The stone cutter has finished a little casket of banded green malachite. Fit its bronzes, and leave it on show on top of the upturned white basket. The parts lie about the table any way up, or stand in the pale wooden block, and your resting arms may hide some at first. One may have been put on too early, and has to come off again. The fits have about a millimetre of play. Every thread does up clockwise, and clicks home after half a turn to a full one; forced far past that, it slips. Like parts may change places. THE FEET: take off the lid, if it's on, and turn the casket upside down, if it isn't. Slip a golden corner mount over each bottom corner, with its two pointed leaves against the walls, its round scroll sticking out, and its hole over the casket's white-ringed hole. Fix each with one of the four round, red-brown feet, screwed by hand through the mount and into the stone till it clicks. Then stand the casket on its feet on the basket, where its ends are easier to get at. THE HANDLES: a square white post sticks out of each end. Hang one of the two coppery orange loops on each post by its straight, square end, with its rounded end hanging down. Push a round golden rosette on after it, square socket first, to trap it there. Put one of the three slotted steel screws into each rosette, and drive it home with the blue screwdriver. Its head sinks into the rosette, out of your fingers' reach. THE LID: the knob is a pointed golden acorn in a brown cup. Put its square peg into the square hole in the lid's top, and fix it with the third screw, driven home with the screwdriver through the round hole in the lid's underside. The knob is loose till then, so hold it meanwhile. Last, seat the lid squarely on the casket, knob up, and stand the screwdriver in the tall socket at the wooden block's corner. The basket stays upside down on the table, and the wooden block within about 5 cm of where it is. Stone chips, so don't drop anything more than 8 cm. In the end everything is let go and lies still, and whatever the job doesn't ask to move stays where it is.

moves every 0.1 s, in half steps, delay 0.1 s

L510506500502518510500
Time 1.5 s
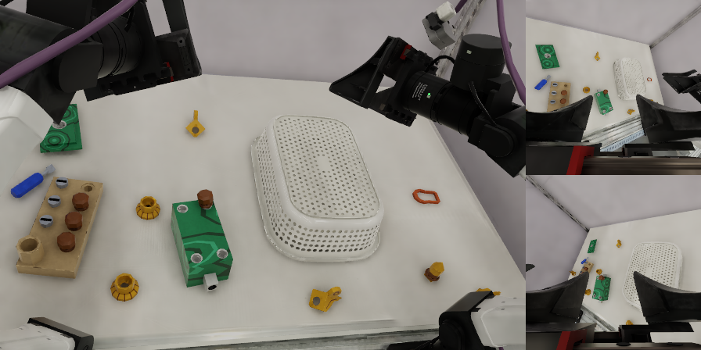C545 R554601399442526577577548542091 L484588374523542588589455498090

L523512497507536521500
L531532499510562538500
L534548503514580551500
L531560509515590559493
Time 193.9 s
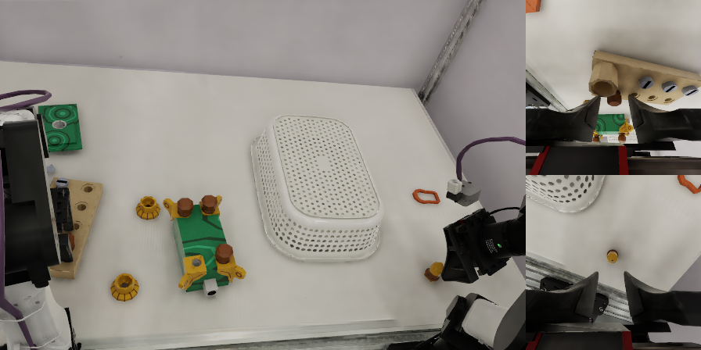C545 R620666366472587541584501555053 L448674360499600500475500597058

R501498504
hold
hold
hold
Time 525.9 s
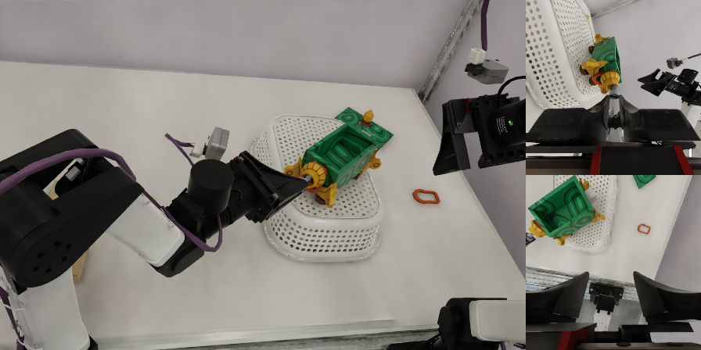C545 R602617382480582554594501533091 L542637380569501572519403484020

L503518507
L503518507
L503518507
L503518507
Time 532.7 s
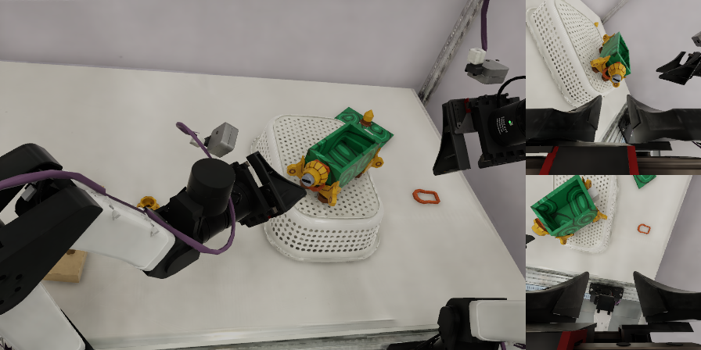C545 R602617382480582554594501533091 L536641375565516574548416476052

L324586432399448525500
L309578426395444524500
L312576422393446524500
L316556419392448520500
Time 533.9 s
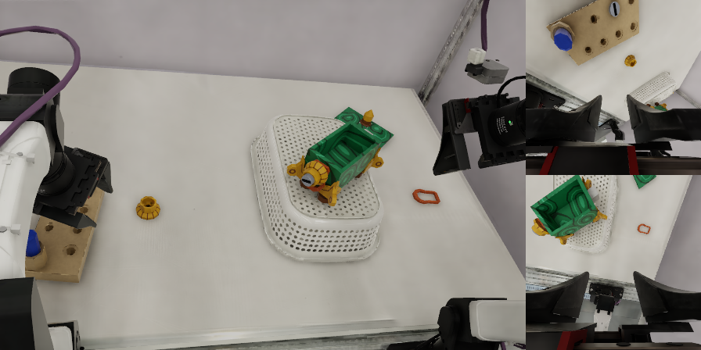C545 R602617382480582554594501533091 L460645360504593536521464591052

L373520446433464504500
L403534459449474502500
L458540461464488498500
L487534466476496496500
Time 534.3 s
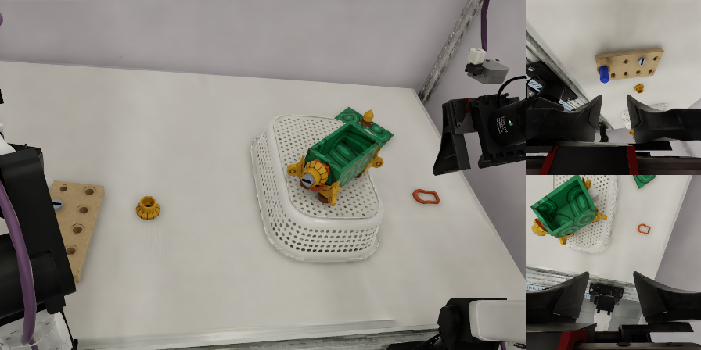C545 R602617382480582554594501533091 L439650357497600508500492600052

L499520469483500495500
L503516470485500496500
L500510472486500496500
L500510474486500496500
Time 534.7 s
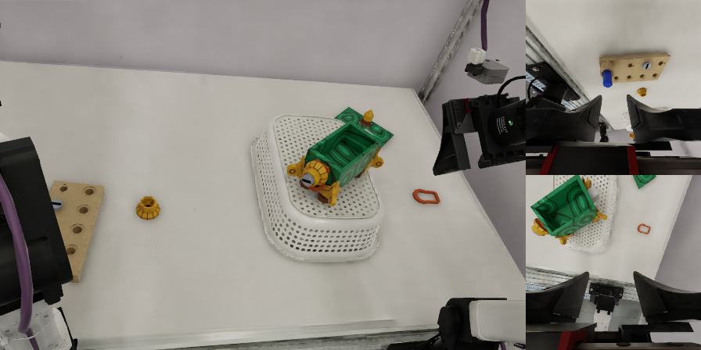C545 R602617382480582554594501533091 L439651356498600507500493600052

L500510474486500496500
L500510474486500496500
L502510474486500496500
L505508479488500496500
L506506485490500496500
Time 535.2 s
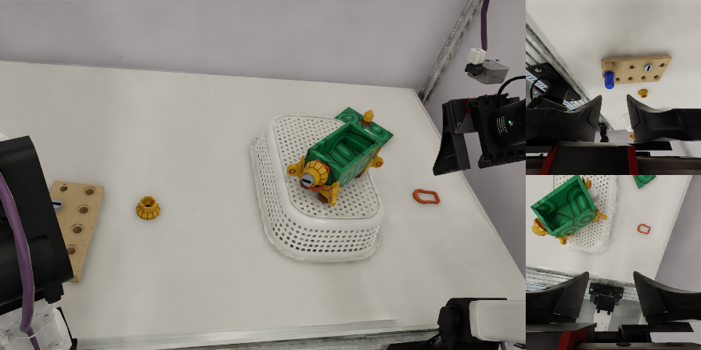C545 R602617382480582554594501533091 L438652355498600504500496600052

L506502489492500497500
L503500494
hold
hold
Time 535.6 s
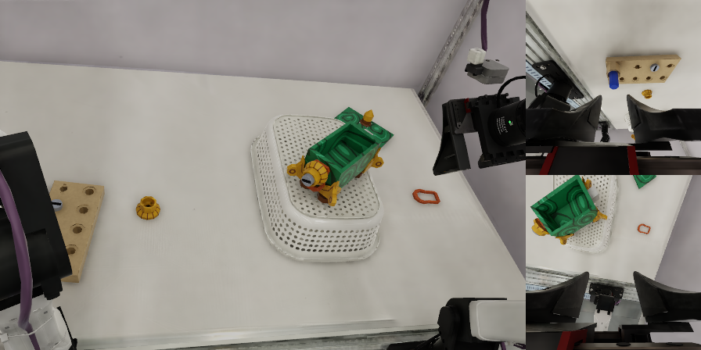C545 R602617382480582554594501533091 L439653353500600500500500600052

L499496504
L499496504
L499496504
L499496504
L499496504
L499498504
L499496504
L499498504
L497510508502492500500
L494522511502486500500
L492534513502488500500
L495546509502492500500
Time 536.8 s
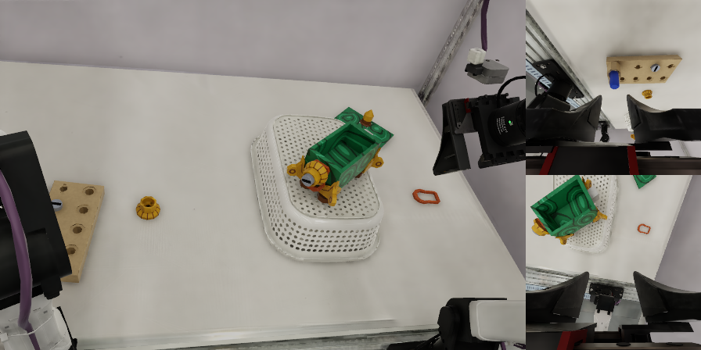C545 R602617382480582554594501533091 L438653353499600500498500600052

L497554506
L497556506
L497550506500494500500
L497544504
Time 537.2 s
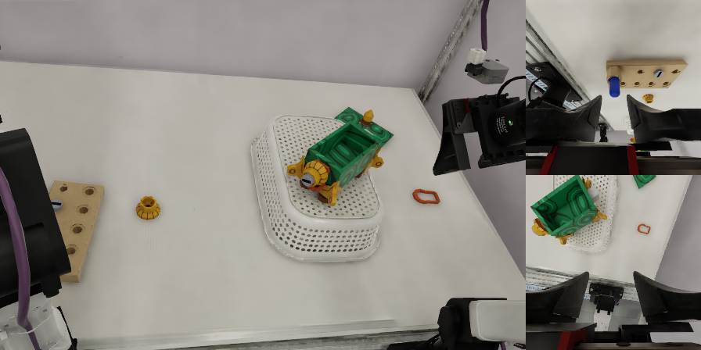C545 R602617382480582554594501533091 L439659353500600499498501600052

L498536502
L500530498498496498500
L500522498
L498516500
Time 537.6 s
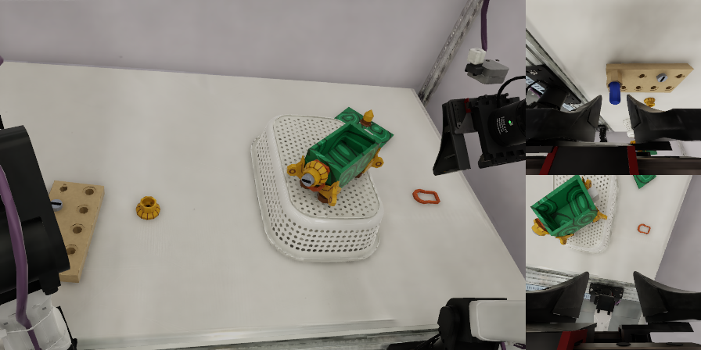C545 R602617382480582554594501533091 L439662353500600499497501600052

L500514500
L500514500
L500514500
L500514500
L500512500
L500508500
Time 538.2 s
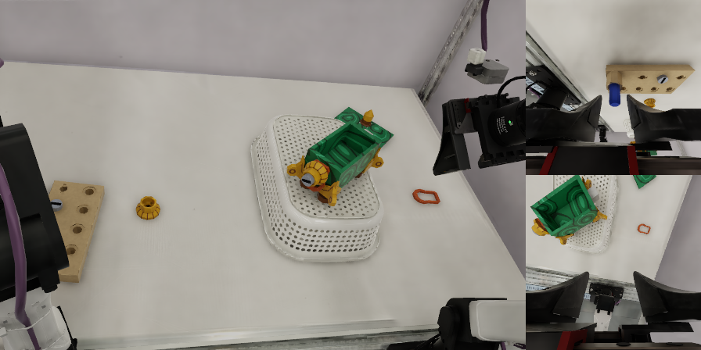C545 R602617382480582554594501533091 L439664353501600498497502600052

L500504500
hold
hold
hold
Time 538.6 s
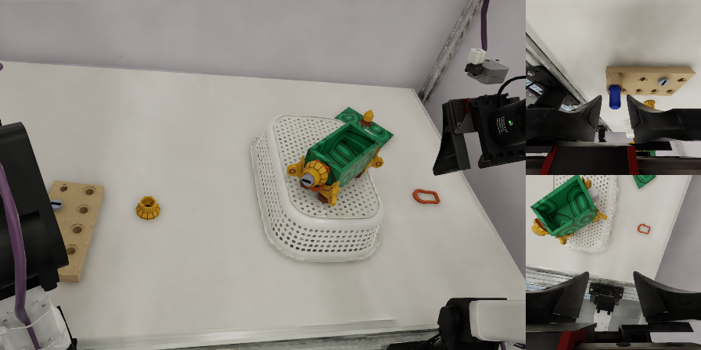C545 R602617382480582554594501533091 L439664353501600498496502600052

hold
L500498500500500500460
L500498500500500500460
L500498500500500500460
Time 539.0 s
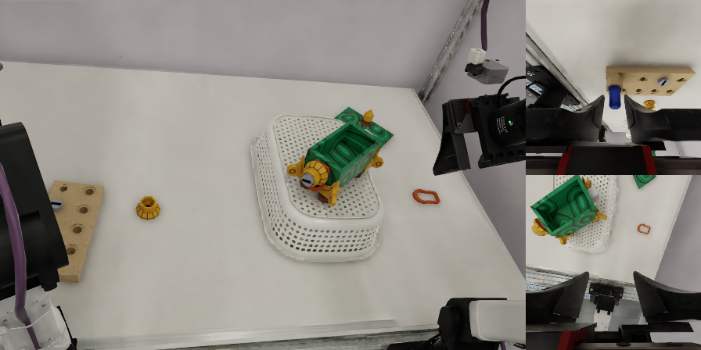C545 R602617382480582554594501533091 L439664353501600498495502600021

L500498500500500500480
L500498500500500500480
L500498500500500500480
L505488491496500497490
L511476483493500495490
L512450488495500495490
